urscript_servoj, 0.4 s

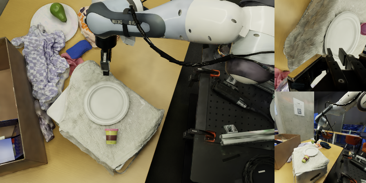R joints 5 50 -22 -76 51 105 -43, 707 0 234, -4 54 -84, -15 83 54, 22. Camera 513 372 1274, 6 -29 -96, -98 -19 0
servoj([0.0933, 0.8792, -0.3906, -1.3262, 0.8840, 1.8351, -0.7505])
rq_move(192)

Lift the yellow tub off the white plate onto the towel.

servoj([0.0882, 0.9209, -0.3970, -1.2933, 0.8779, 1.8242, -0.7485])
rq_move(191)
